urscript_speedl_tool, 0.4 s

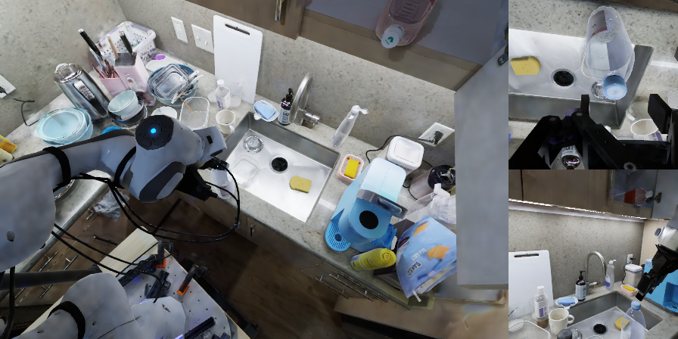R -126 672 362, 16 93 32, -92 2 39, 62. Camera 971, 1 89 45, 100 -1 0

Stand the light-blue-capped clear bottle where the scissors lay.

speedl(in_tool([-0.001, 0.000, 0.084, 0.00, 0.01, 0.00]), a=5)
rq_move(76)
